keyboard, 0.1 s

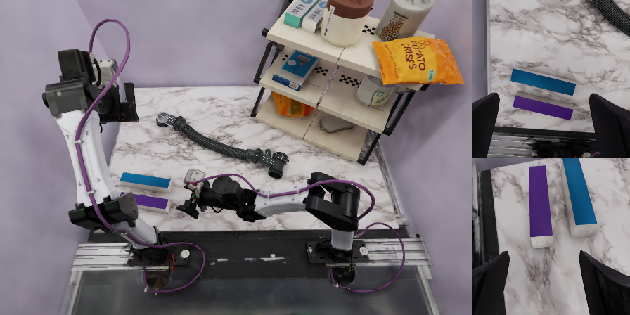R -176 800 311, -95 20 23, 23 1 97, 71. L -338 591 472, -5 79 61, 100 0 9, 85. Camera 940, 0 87 50, 100 0 0

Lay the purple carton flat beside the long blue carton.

R> x1 L> x1
